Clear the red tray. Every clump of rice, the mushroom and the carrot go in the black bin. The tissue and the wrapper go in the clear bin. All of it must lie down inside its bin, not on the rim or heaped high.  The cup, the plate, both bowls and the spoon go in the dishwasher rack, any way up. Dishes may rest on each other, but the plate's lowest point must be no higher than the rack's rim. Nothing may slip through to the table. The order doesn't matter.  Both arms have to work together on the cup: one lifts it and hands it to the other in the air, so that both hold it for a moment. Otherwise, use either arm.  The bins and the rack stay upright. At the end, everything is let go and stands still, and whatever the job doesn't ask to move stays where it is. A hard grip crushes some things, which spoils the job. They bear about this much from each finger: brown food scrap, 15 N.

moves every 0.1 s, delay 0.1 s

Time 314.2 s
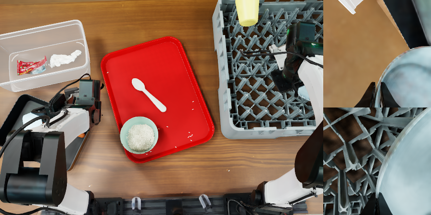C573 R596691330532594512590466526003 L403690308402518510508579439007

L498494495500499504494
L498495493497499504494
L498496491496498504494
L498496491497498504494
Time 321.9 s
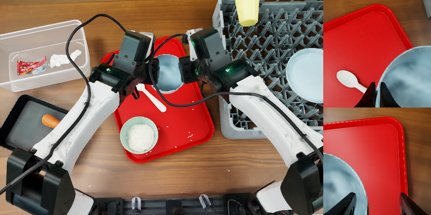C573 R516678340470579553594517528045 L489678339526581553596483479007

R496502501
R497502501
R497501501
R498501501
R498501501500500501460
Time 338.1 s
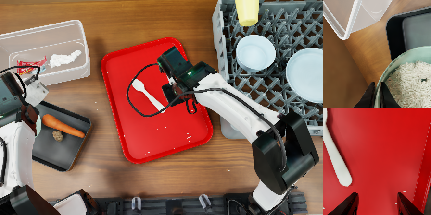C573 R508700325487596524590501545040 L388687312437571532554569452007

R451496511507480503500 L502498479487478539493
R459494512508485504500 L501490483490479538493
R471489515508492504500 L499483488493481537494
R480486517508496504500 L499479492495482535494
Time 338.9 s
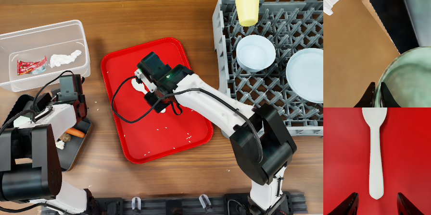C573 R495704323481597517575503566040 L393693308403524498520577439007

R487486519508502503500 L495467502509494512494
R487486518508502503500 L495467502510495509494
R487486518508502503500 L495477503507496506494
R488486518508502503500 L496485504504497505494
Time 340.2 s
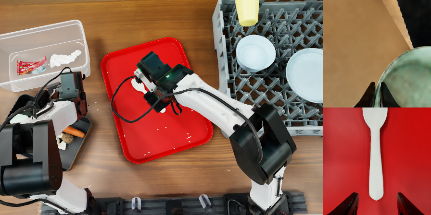C573 R495704323481597517574503567040 L392690308402517496516581444007

R488486518508503503500 L497489502501498504494
R488486518508503503500 L497489501500498504494
R488486518508503503500 L497489500500497504494
R488486517508503503500 L497489500500497504494
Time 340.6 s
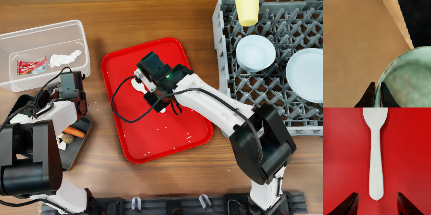C573 R495704323481597517574503567040 L392689308402517496516581443007

R488486517508503503500 L497489502502497504494
R490488515507503503500 L497488504504498504494
R491490514506503502500 L496487504504498504494
R492490514506503502500 L496488503503498504494
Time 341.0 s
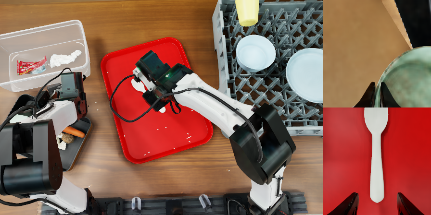C573 R494703324479596519574503567040 L392690308402517496516581443007

R492490513506503502500 L497489501500498504494
R493491513506503502500 L497489500500498504494
R493491513506503502500 L497489499500498504494
R493491512506503502500 L497489499500498504494
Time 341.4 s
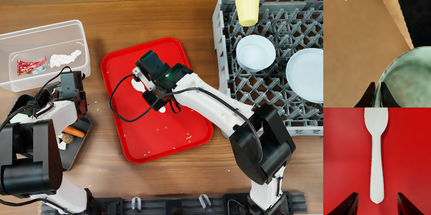C573 R494703324479596519574503567040 L392689309401517497516582445007

R493491512506503502500 L498490498499497504494
R493491512506503502500 L498490497499497504494
R493491512506503502500 L497489500503497504494
R493491512505503502500 L496487503505498504494
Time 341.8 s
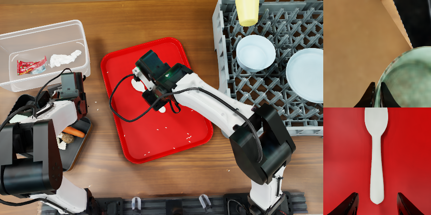C573 R494703324479596519574503567040 L392690308402517495517579441007

R493491512505503502500 L496487503504498504494
R493491512505503502500 L497489501501498504494
R494491512506503501500 L498489499499498504494
R494491512506503501500 L498489499500498504494
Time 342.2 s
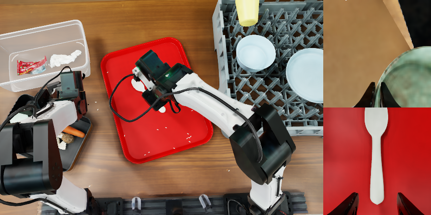C573 R493703325479596520574503567040 L392689309402517496516582445007

R495493510505502501500 L497489499500497504494
R495493510505502501500 L497489498500497504494
R495493510505502501500 L497489500502497504494
R496493510505502501500 L497488502503498504494
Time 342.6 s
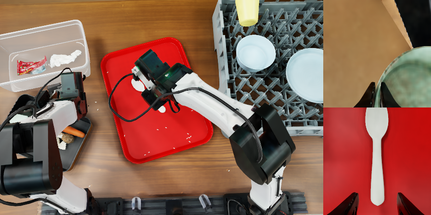C573 R493703325478596520574503567040 L392690308402517496516580443007

R496493510505502501500 L496488503503498504494
R496493509504502501500 L497488502502498504494
R496493509504502501500 L497489500500498504494
R496494509504502501500 L497489499500498504494
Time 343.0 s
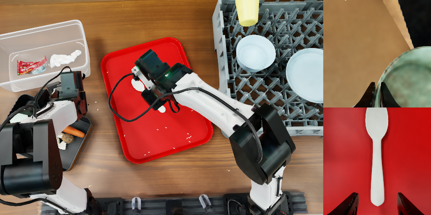C573 R493702325478595520574503567040 L392689309402517496516582445007

R496494509504502501500 L497489499500498504494
R496494509504502501500 L497490498499497504494
R496494509504502501500 L497490498500497504494
R496494509504503501500 L497489499501497504494
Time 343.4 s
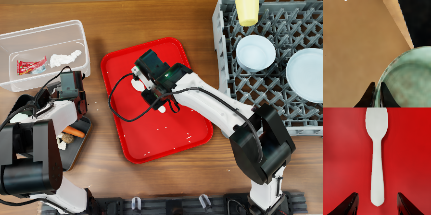C573 R493702325478595520574503567040 L392690308402517496516580442007

R497495508504502500500 L497488501503498504494
R499497505503502500500 L497488502503498504494
R499498504 L497489501502498504494
R500499503 L497489499500498504494
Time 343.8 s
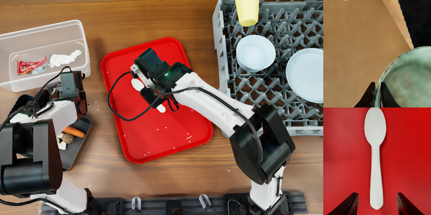C573 R492701327477595523575502566040 L392689309401517496516582444007

R500499502 L497489498500497504494
R500499502 L498490498499497504494
R501499502 L497489499501497504494
R501499502 L497488503504498504494
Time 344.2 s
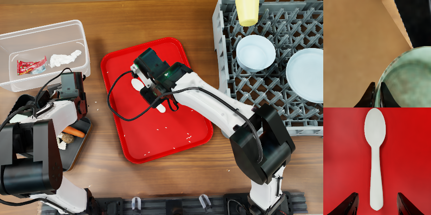C573 R492701327477595523575502566040 L392690308402517496516580442007

R501499502 L497488503504498504494
R501499502 L497488502502498504494
R500499502 L497489500501498504494
L497489500501498504494
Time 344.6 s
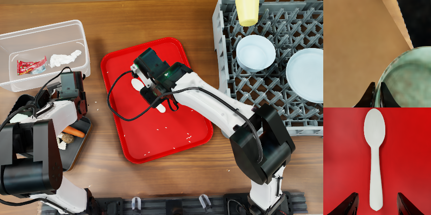C573 R492701327477594524575502566040 L392689309402517496516582444007

L497489499500498504494
R498503502 L497490498500497504494
R495506504 L497490498500497504494
R492515507501499500500 L497489499501497504494
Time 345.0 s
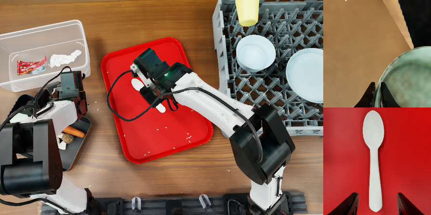C573 R491701328477594524575501566040 L392690308402517496516580443007

R489522509501498500500 L497488501502498504494
R489529507500497500500 L497488502502498504494
R490533505499497499500 L497488501502498504494
R495533500498497498500 L497489500501498504494
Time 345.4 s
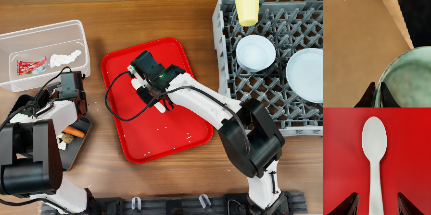C573 R488710331476594525575501566040 L392689309402517496516581444007

R499533496497497497500 L497489499501497504494
R502525494497497497500 L497490498500497504494
R504521493497497497500 L497489500501497504494
R502511496498497498500 L497488502503498504494
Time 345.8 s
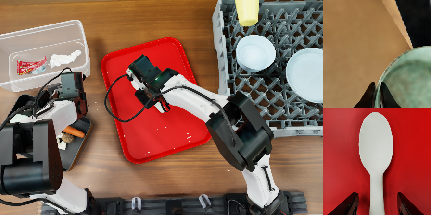C573 R486717331477594524575501567040 L392690308402517496516580443007

R499505498499497499500 L497488502503498504494
R499503498 L497488501502498504494
R499503498 L497489500500498504494
R499502499 L497489500501498504494
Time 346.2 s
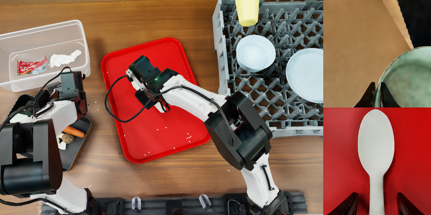C573 R486717331477594524574501567040 L392689309402517496516581444007

R499502498 L497489499500498504494
R499502499 L497490498500497504494
R499502499 L497490498500497504494
R499502499 L497489499501497504494
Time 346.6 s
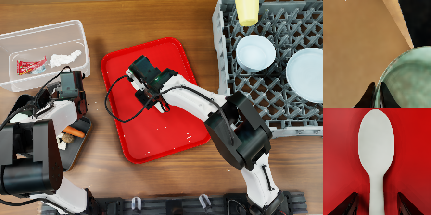C573 R486717331477594524574501567040 L392690308402517496516580443007

R499502499 L497488501502498504494
R499502499 L497488502503498504494
R499501498 L497489501502498504494
R500501498 L497489499500498504494
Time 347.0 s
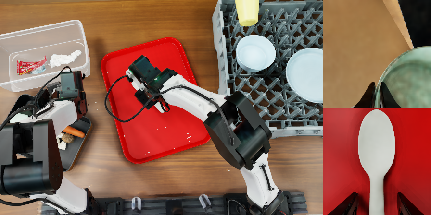C573 R486718331477594524573501568040 L392689309401517496516582444007

L497489499500498504494
L497490498500497504494
L497490497500497504494
L497489499501497504494
